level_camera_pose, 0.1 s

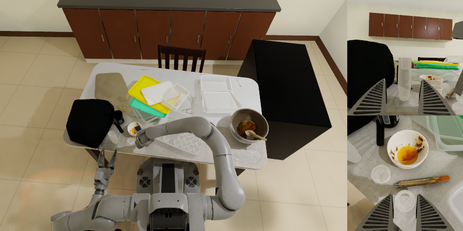R -182 1278 557, -18 94 30, 86 0 52, 53. L -382 1243 485, 9 -9 99, 100 0 -9, 75. Camera 1322, 2 85 52, 100 -3 0
R454820389482594530586500552053 L405811371509491599600500491075

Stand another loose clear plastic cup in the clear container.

R454819389482594530586500552039 L405811371509491599600500491076
